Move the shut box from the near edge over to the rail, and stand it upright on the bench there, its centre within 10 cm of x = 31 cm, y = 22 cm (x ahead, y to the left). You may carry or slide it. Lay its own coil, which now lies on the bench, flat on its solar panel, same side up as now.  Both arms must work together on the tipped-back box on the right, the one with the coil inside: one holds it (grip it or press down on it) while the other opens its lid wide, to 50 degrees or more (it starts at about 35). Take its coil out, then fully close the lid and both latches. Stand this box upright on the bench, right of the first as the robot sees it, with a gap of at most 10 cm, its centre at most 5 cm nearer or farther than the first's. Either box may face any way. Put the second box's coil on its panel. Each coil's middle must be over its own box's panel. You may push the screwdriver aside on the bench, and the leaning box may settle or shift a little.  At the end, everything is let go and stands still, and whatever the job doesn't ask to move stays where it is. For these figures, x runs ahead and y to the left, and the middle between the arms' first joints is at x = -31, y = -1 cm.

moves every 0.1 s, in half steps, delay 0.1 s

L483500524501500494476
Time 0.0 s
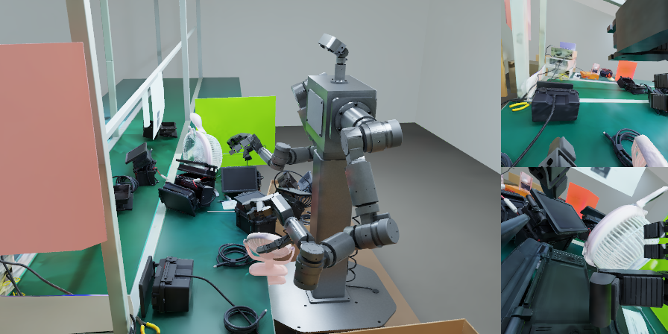C520 R480681799407535487503473404124e575680792 L504674586419558490461459582129e582673573

L467498547501498488476
L445496580500498480471e484502516
L430498603499498474465e469500523
L437514600500496466500
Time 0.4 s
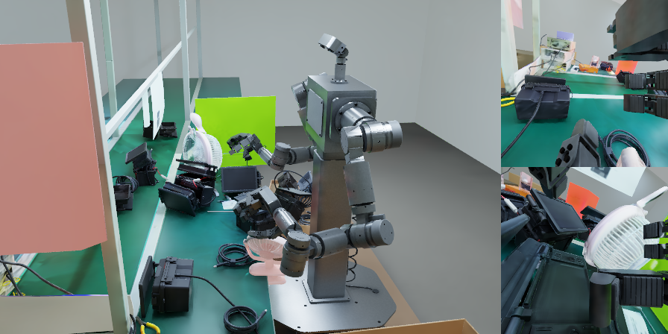C520 R480681799407535487503473404124e575680792 L495675599427567490455464582058e579673576

L446530591500496460488
L457550580499496452486
L468562573500496448500
L470568567500494448500
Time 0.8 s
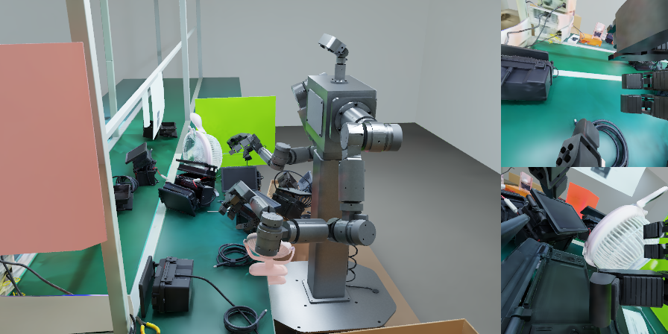C520 R480681799407535487503473404124e575680792 L485683618453587487444482581048e569672583

L472570567500494448500
L472572567500496446500
L472572567500496446500
L476554554501496458500
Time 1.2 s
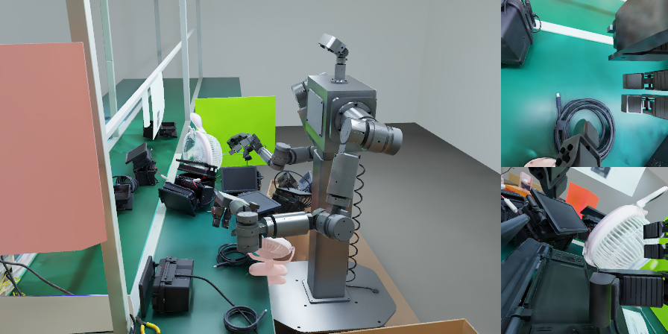C520 R480681799407535487503473404124e575680792 L480699632492599486438506578050e558668590

L483538540499498470500
L492518519500498486500
L498504504
hold
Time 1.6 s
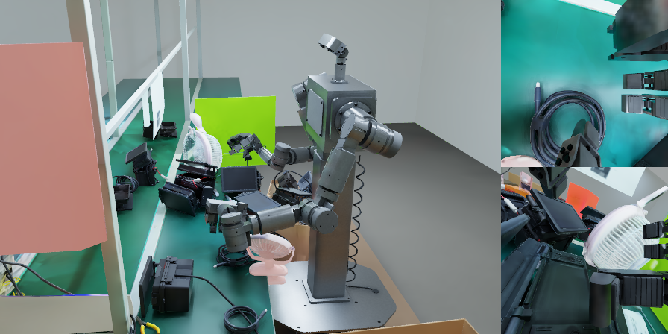C520 R480681799407535487503473404124e575680792 L477705639509599486439517578050e549663594

hold
hold
L500516502
L502530504
L501548506
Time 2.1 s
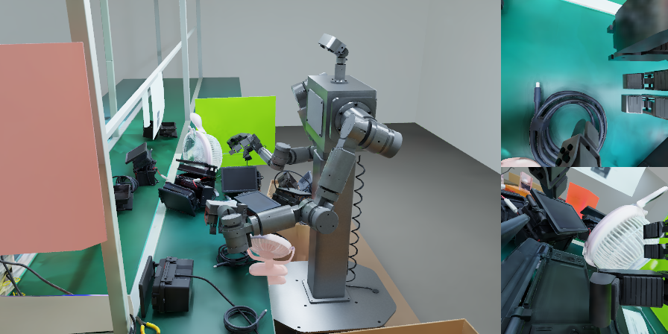C520 R480681799407535487503473404124e575680792 L477707639509599486439516577050e549663594

L503562510
L503554508
L503544506
L500536502
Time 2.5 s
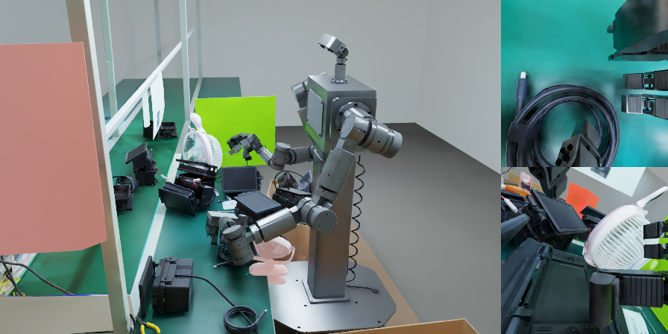C520 R480681799407535487503473404124e575680792 L477719641510599486439517577050e548663596

L500530500
L500516500500500498480
L498510496498500500480
L498508496
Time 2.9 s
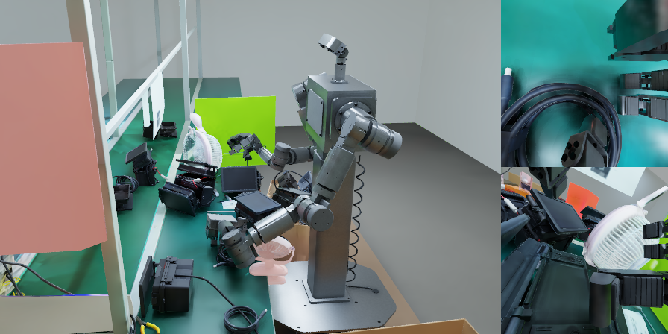C520 R480681799407535487503473404124e575680792 L477721643510599489439515578029e546662597

L497512488
L498502496
L498504496
L498502496
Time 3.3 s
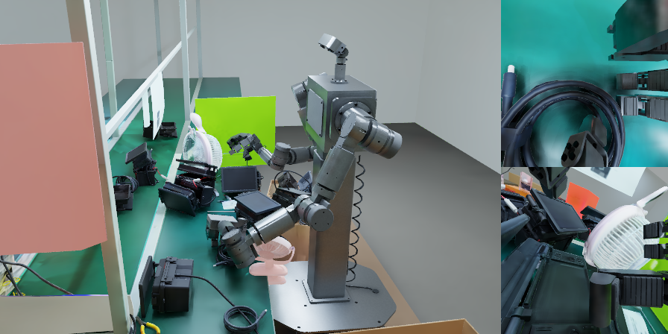C520 R480681799407535487503473404124e575680792 L477721643510599488439516578029e546662597

L498502496500500502482
L498504496500500500482
L500504498498500498496
hold
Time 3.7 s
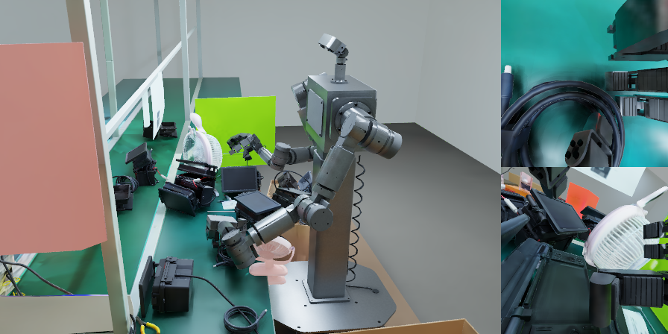C520 R480681799407535487503473404124e575680792 L477722642510599488439516578012e546661597

hold
L500502498500500502505
hold
hold
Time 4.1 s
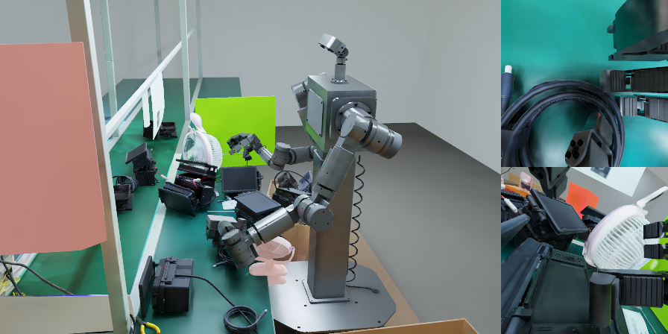C520 R480681799407535487503473404124e575680792 L477722642510599487439516578008e546662597

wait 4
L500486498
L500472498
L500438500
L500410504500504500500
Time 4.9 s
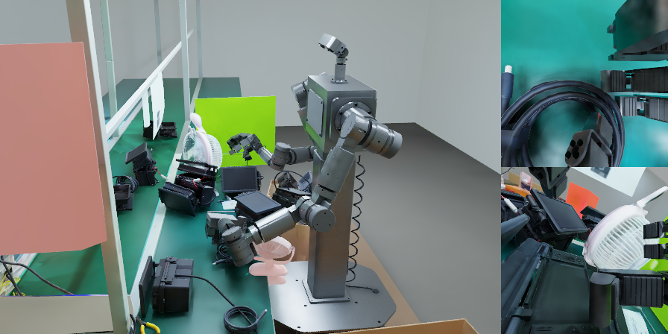C520 R480681799407535487503473404124e575680792 L477718642510599486439517577008e547662596

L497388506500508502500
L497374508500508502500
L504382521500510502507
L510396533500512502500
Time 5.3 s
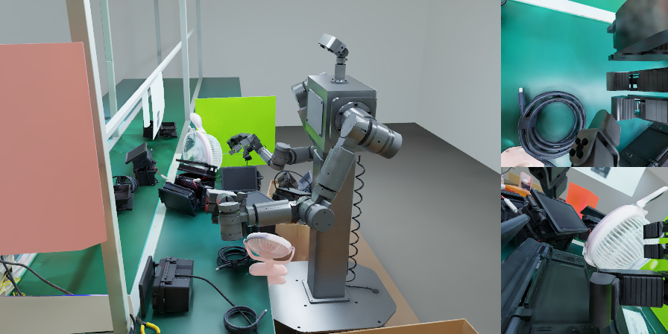C520 R480681799407535487503473404124e575680792 L477694643510599486443517580001e546661596

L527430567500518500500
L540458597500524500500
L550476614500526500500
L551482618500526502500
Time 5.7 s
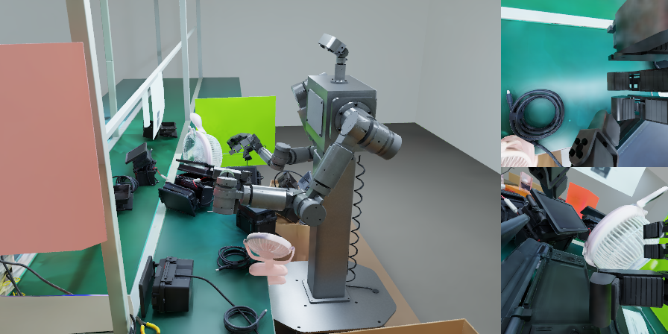C520 R480681799407535487503473404124e575680792 L484681659508599485455517587002e543659602

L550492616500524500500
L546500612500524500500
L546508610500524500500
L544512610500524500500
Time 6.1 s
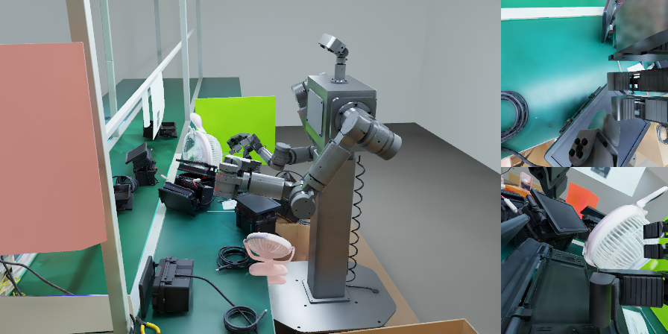C520 R480681799407535487503473404124e575680792 L494680683504599483472517594002e542657615

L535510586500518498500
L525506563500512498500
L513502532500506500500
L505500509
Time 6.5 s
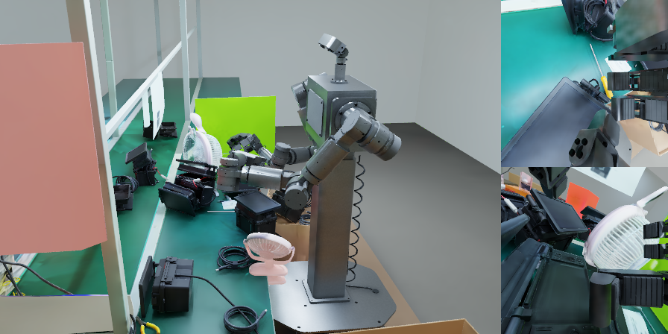C520 R480681799407535487503473404124e575680792 L501682699503599483483517597002e541653624

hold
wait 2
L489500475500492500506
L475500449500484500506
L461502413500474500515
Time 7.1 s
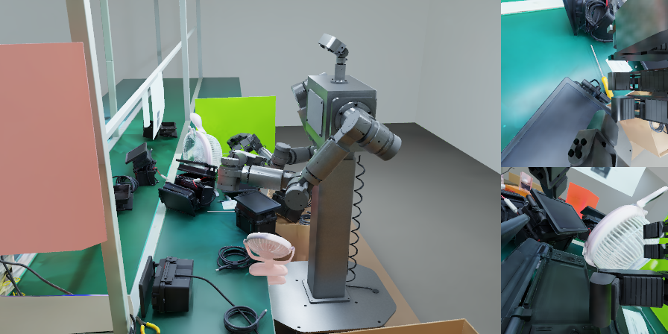C520 R480681799407535487503473404124e575680792 L499681697503599483480517596005e542654622

L450502388500466500514
L445508377500462500519
L447510379500462500514
L453522380500460500514
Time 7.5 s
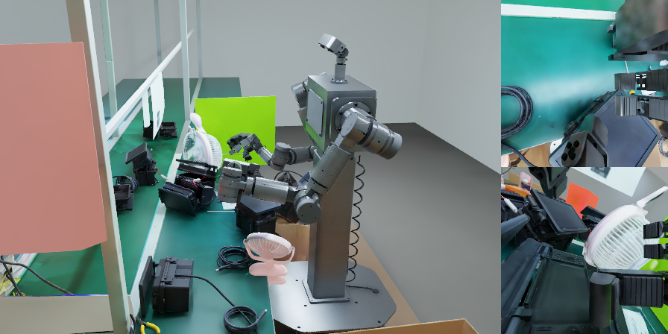C520 R480681799407535487503473404124e575680792 L489682674507599485457517589028e546661610

L455532380500458500509
L459544383500458498511
L461552383500456500508
L469560396498462500509
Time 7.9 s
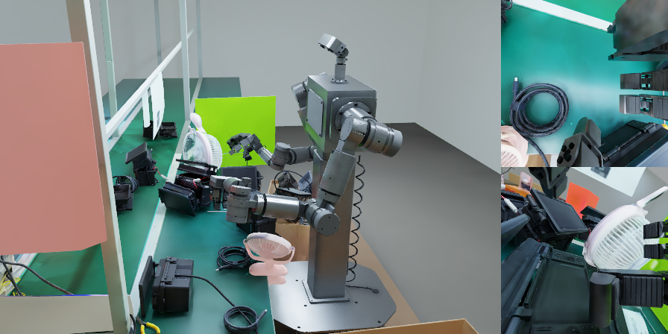C520 R480681799407535487503473404124e575680792 L479689649511599488432517571043e554667600

L474566407500468498506
L487558440500482498500
L499548470
L503524490
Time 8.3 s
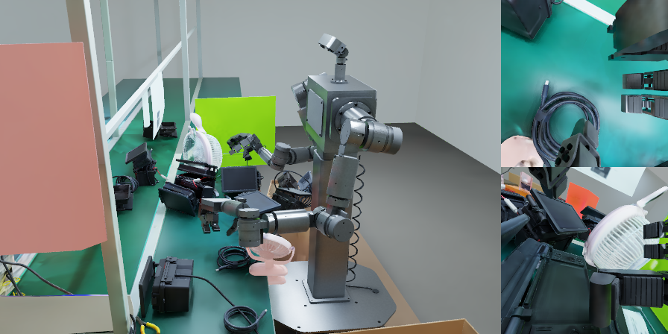C520 R480681799407535487503473404124e575680792 L474701633513599489420517557049e560671596

L502506498
hold
hold
L500516500
L500532500
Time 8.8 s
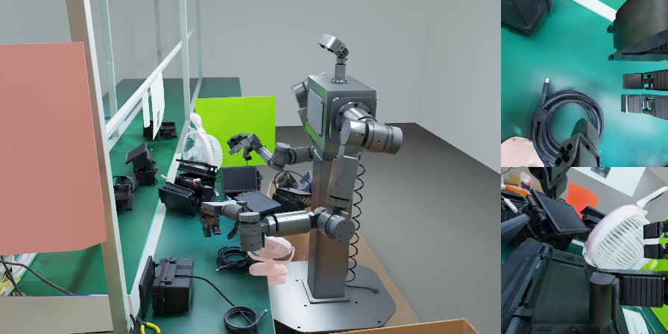C520 R480681799407535487503473404124e575680792 L475704632513599489420517557049e561671596

L500550500
L500562500
L502556502
L502546502
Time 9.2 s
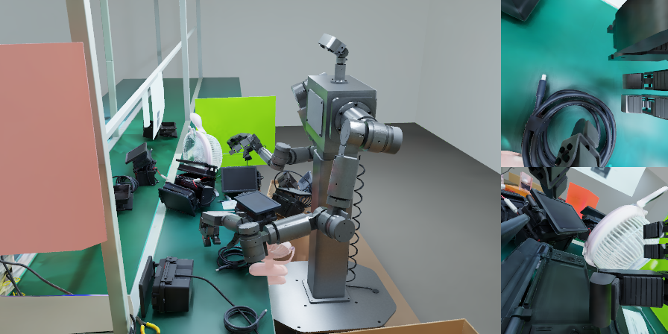C520 R480681799407535487503473404124e575680792 L475714632513599489420517557049e561672597

L500538500
L500532500
L500516502500500500480
L500502500500500500480
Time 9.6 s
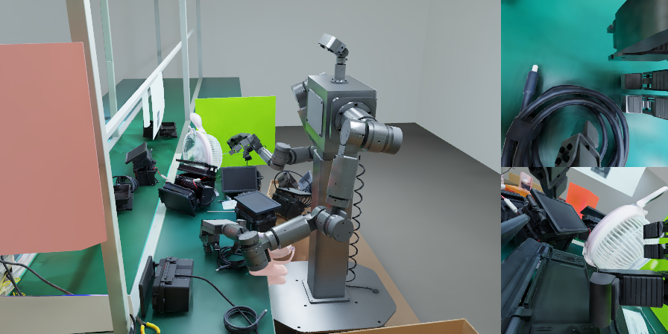C520 R480681799407535487503473404124e575680792 L475721633513599490420516558039e560671598

L500502498
hold
hold
hold
